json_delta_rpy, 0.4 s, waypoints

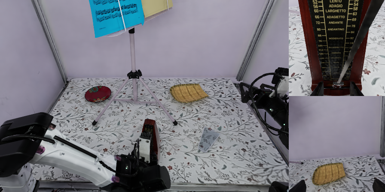R 335 -379 272, 98 18 1, 18 -96 -19, 91. L 169 17 86, 89 -19 -42, -20 -98 1, 37. Camera -177 10 653, 76 3 -65, 3 -100 -1

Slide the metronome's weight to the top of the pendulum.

{"right": {"position": {"x": 0.0, "y": -0.2, "z": 0.2}}, "left": {"position": {"x": 0.0, "y": -1.0, "z": -3.0}, "rotation": {"roll": -0.1, "pitch": 0.2, "yaw": -0.2}, "grip": 0.40}}
